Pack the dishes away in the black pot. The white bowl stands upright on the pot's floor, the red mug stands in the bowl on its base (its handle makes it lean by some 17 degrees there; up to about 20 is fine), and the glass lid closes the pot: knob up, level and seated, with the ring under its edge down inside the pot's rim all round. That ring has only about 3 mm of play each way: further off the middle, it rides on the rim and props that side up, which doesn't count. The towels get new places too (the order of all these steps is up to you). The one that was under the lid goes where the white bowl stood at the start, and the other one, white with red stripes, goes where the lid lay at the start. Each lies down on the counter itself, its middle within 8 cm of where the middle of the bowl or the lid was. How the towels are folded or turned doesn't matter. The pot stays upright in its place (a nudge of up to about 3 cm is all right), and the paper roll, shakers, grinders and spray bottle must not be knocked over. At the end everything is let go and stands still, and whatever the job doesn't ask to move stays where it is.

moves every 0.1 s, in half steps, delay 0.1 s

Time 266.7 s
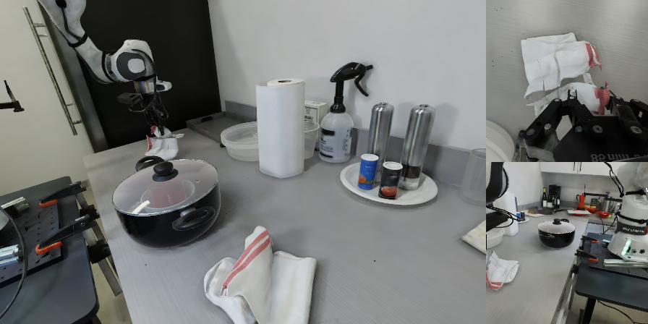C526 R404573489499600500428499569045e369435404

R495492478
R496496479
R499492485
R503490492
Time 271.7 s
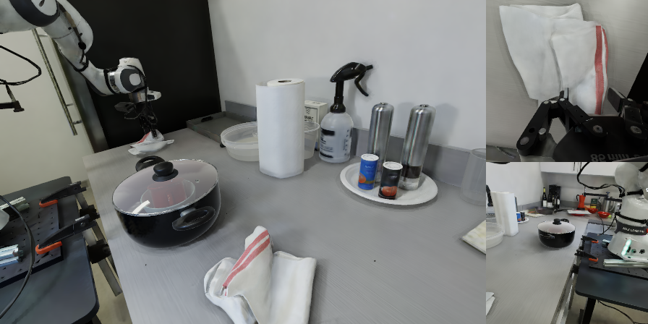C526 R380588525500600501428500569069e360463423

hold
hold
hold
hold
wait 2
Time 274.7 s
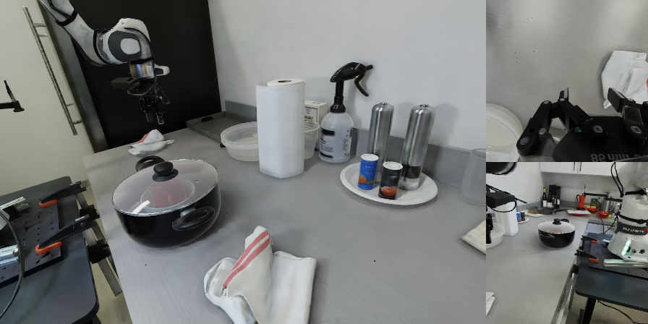C526 R408560478497600501421496561069e369424391

R518480423509502504500
R522478421511502503500
R523478418511502503500
R527478409511500503500
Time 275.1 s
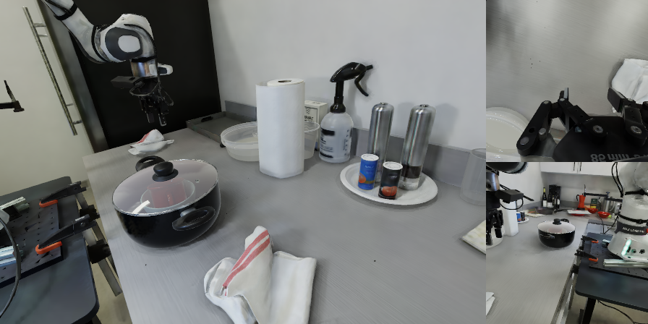C526 R414558468495600502420494560069e370420385

R519480425510502502500
R521480424510502502500
R524480420510502502500
R528480411510500502500
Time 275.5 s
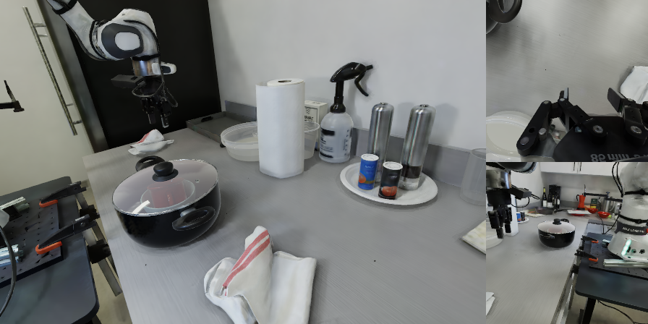C526 R419557457493600503419492558069e371418379

R522482425509502500500
R526480421509502500500
R526480421511502499500
R531480412511502499500
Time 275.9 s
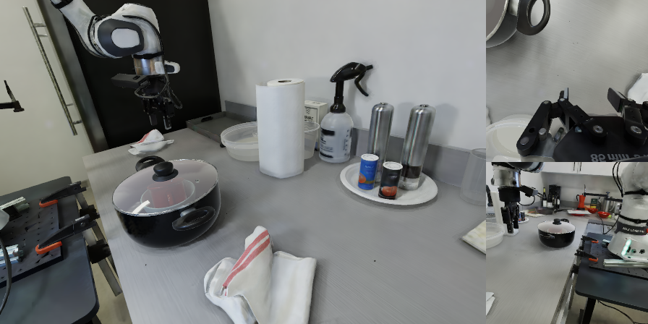C526 R424555447492600504418491557069e371415374

R525482426509502500500
R525480423509502500500
R526480421509502500500
R529480413509502500500
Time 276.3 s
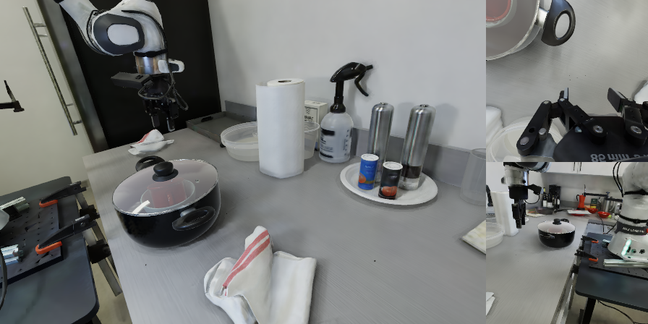C526 R430554437492599505417490555069e371414369

R520482426509502500500
R521482424508502503500
R520480422508502503500
R524480413508500503500
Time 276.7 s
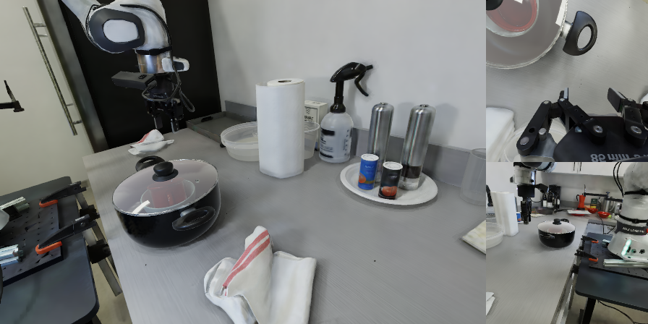C526 R436553427491599507416489554069e371412365

R516480426508502503500
R517480425508502503500
R518480423508502503500
R524480415508500503500
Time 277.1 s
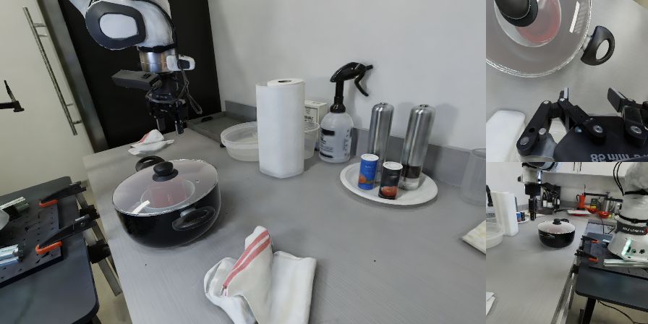C526 R442551416491599508416488552069e371412362

R514482432508502503500
R515482429508502503500
R517480428508502503500
R523480418509502504500
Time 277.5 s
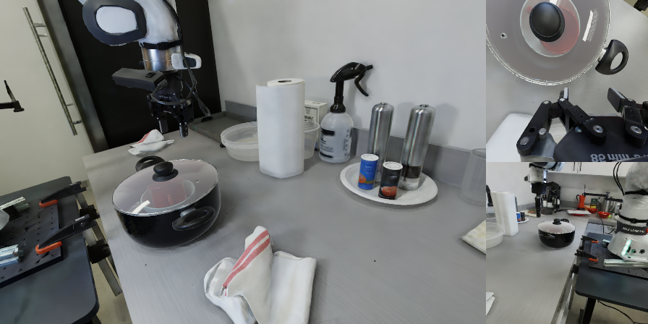C526 R447550405490599508415487551069e371411358

R516482435508502503500
R520480435508502503500
R525480435508502503500
R532478427508500503500
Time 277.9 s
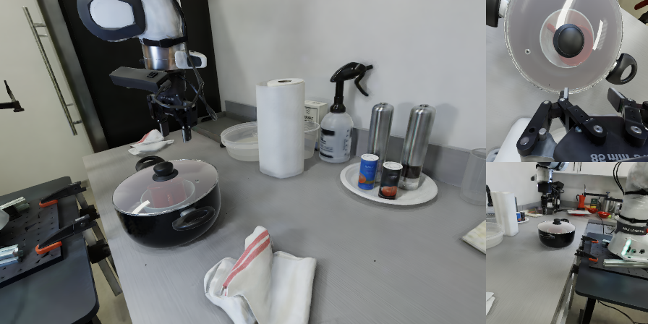C526 R452549394488599509414485549069e372411356

R528480440508502503500
R531480439508502503500
R533482438508502503500
R539482428508500503500
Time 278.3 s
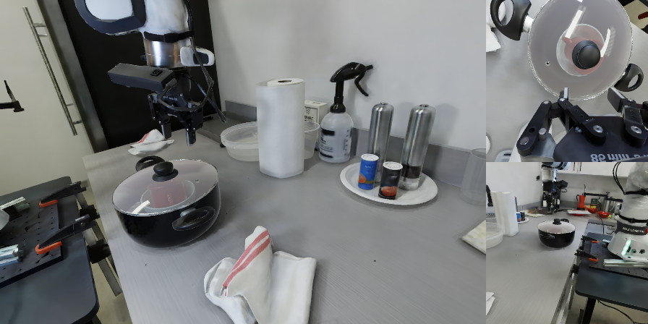C526 R457547384487599510414484548069e372411353

R531486443508502503500
R536490440508502503500
R538492439508500503500
R545494431508500503500
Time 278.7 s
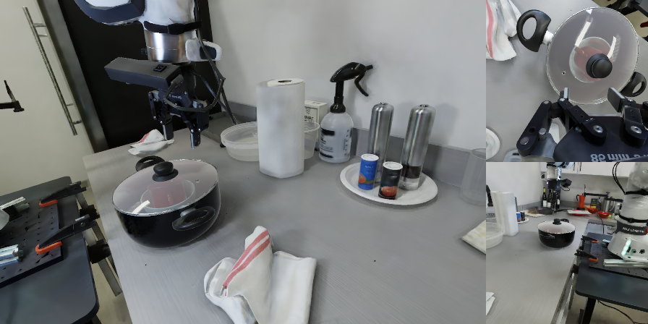C526 R461544373486598511413482546069e374411351

R538496444505502502500
R541498440505502502500
R543498439506500503500
R549498429508500503500
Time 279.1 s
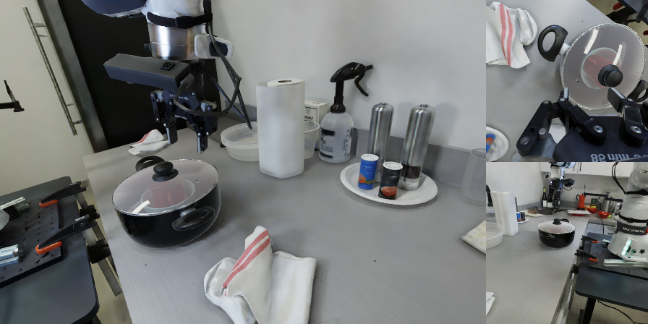C526 R467543363485598512412481544069e377412351

R541498445508502503500
R544502441508502503500
R546506437508500503500
R552506430508500503500
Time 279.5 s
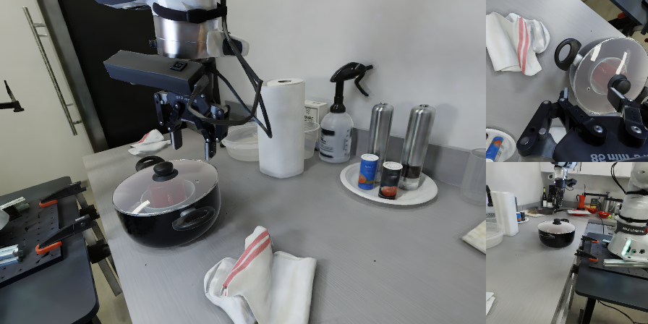C526 R472543353483598513412479542069e382414350

R545508443507500501500
R545512440507500501500
R549518438507500501500
R553522429508498503500
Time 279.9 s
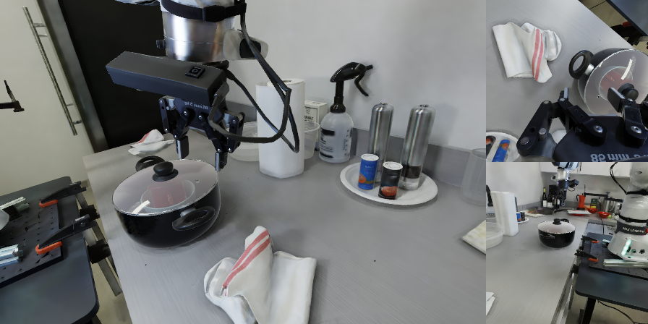C526 R477544343482597514411478540069e388417349

R546518445505500502500
R546530442505500502500
R547538444507502501500
R552546439507502501500
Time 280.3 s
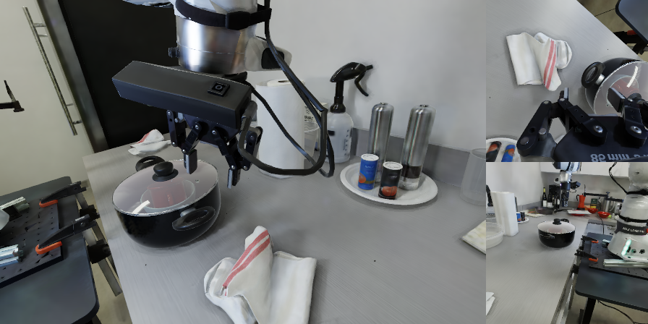C526 R482547333480597515411476538069e395422348

R544538450506502499500
R542552455
R540562461
R540570463
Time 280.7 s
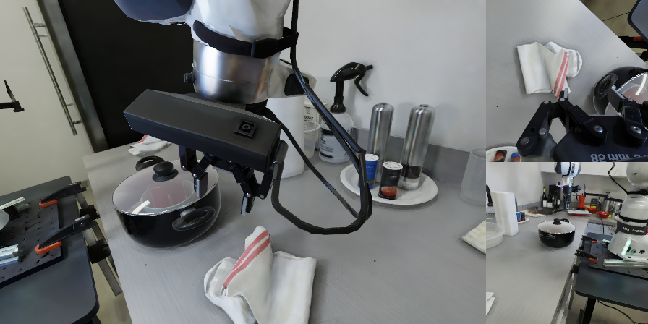C526 R486554325479597515411475537069e402428347

R537562472504504498500
R534562478503504496500
R532556488503504494500
R529550494503504494500
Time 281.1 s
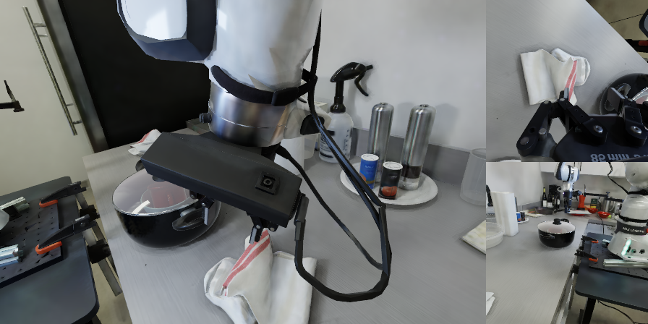C526 R488563321477596516411472536069e408434346

R527544495503506492500
R526538493503506492500
R526532493503506492500
R524526494503506492500
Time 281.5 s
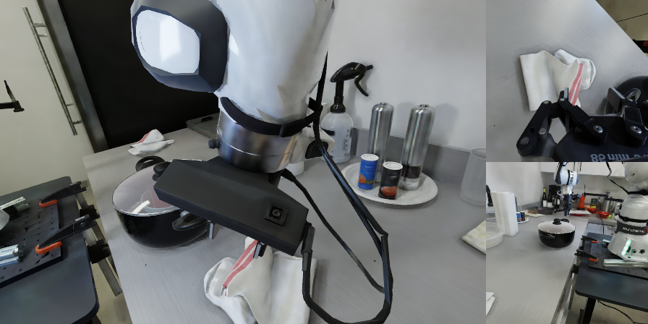C526 R488568321476596516411472536069e411437346

R524524494503506492500
R523524497502506490500
R523524497502506490500
R521520498502506490500
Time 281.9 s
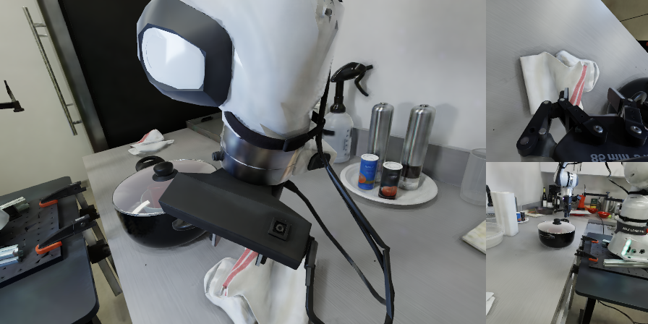C526 R489571320477596516411472536069e413439345

R521514496503506492500
R521508496503506492500
R521506496503506492500
R519504497503506492500
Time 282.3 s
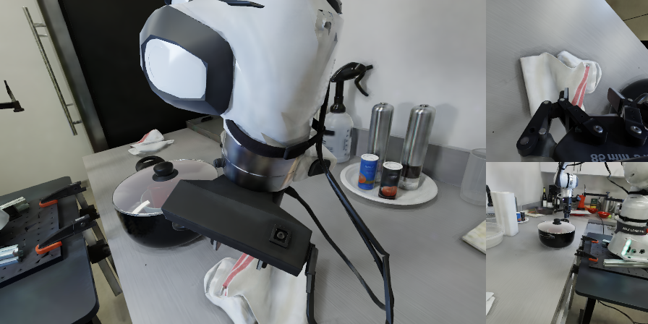C526 R489572320477596516411472536069e413440345

R520504499503506492500
R515504499501504493500
R511504499
R504502500
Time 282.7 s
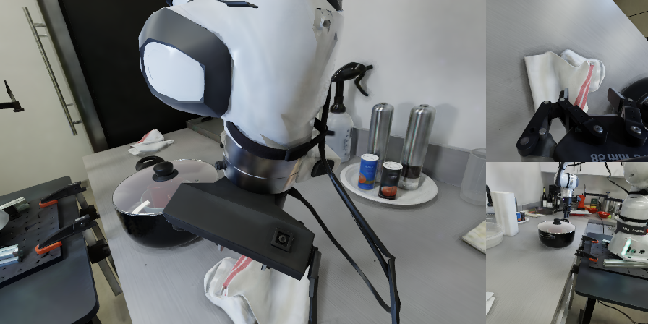C526 R491573320480596517411475538069e414440345

hold
hold
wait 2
R493524499500504500500
R488546499500508500500
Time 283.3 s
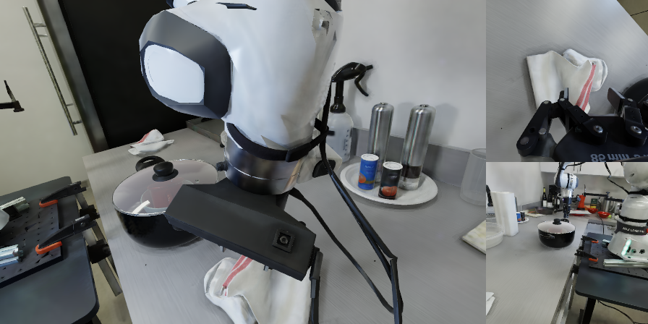C526 R492573320481597518411475538069e414441345

R487550500499508503500
R483554502499506503500
R484546504
R488538506
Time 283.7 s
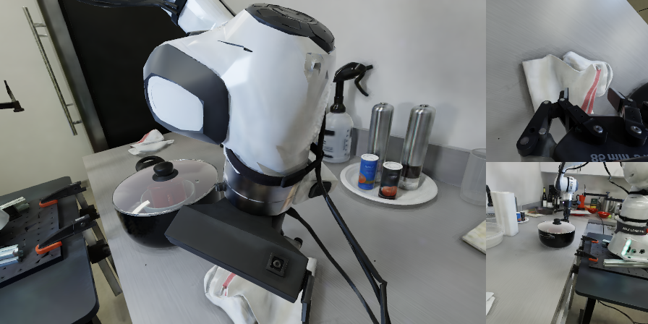C526 R491581320481596518412475541069e416444345

R489532508
R489520506
R489516506
R490514503
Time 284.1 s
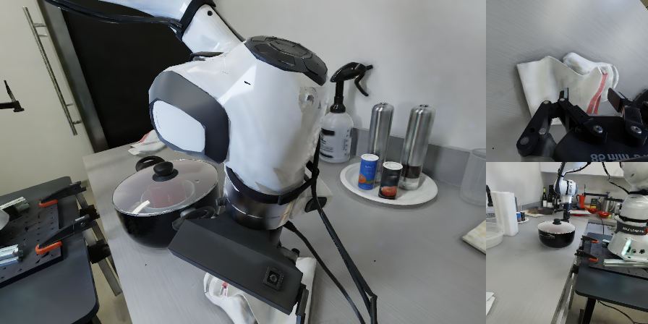C526 R490585321481596518412475541069e417446345

R488518504
R487524505
R487522505
R487524505
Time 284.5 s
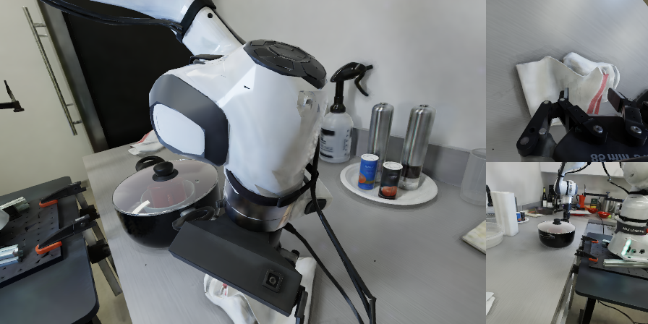C526 R490586321481597518412475541069e418446345

R487524505
R487522505
R487522505
R487522505
R487520505
